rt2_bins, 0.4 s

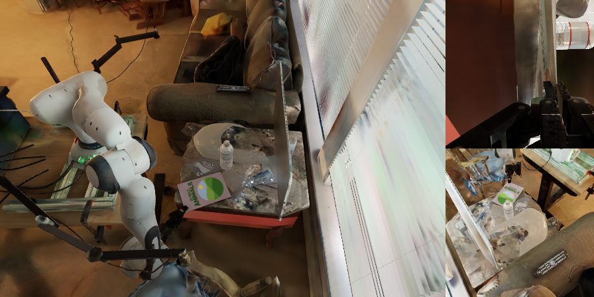R 349 -189 12, 63 77 2, -2 0 100, 6. Camera 508 -715 1112, 2 63 -78, 100 -3 0

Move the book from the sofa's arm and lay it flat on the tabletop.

0 128 128 128 128 128 128 171
